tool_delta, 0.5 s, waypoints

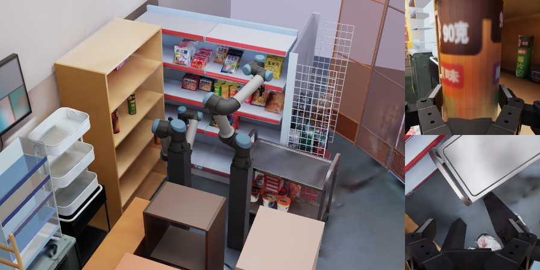R 412 1969 3263, 0 100 1, 47 1 -88, 85. L -375 2512 3500, -80 0 -61, -61 0 80, 64. Camera 2003, 0 59 81, 100 0 0

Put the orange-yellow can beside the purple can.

R500500500 L677456623500500500490
